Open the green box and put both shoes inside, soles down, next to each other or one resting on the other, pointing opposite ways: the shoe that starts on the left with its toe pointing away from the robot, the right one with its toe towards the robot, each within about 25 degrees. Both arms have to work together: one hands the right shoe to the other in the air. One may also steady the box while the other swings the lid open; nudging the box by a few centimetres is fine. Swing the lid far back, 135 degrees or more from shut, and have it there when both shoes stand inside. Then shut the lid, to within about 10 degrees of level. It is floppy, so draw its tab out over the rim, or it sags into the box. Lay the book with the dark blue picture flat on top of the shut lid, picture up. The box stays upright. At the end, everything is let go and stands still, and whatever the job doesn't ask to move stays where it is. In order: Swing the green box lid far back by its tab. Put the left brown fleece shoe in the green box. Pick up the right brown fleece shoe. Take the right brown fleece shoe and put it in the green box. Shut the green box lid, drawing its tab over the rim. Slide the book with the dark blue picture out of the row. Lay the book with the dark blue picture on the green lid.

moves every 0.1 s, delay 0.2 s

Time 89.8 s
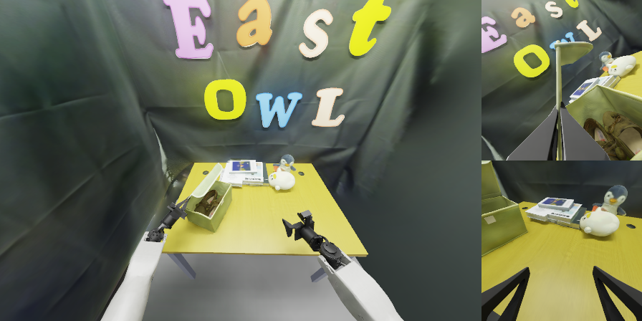C538 R566662338467534588594501535089e619643187 L437646357555474579571564471002e427650207 E500538

L514517496506500516498
L512518496506500516498e496500497
L510518497506499516498e489497497
L507519497506500517498
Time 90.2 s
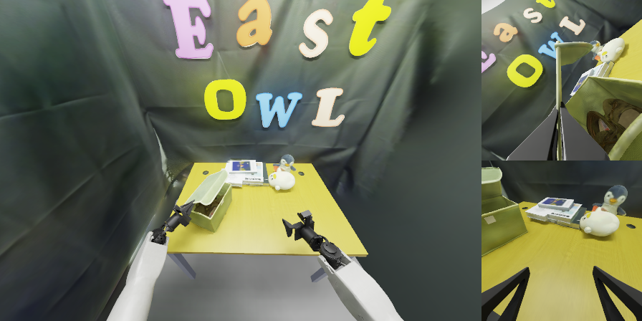C538 R566662338467534588594501535089e619643187 L443652355561481577553582479002e430651207 E500538

L505518498506500516498
L504512499504500510498e481494498
L504511500503499507498e473491497
L500511500503499509498e470489498
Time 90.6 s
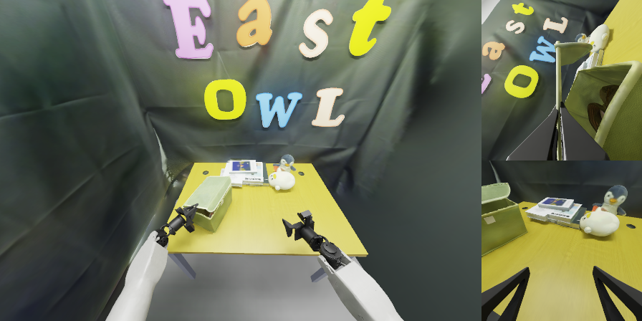C538 R566662338467534588594501535089e619643187 L447658353565488575532594486002e427649206 E500538

L497510499503500509498
L498508500502499506498
L499508501502499505498e480492501
L501510500502499506498e475489501
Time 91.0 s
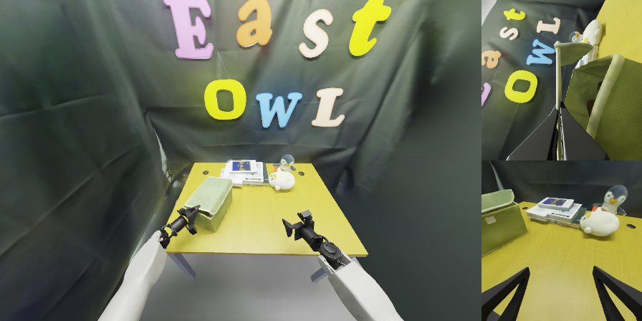C538 R566662338467534588594501535089e619643187 L448661353567492574522597491002e419646206 E500538

L497510500502499508498
L496506501502500506498
L498503502501499502514e491496502
L499502502500499500508e493497502
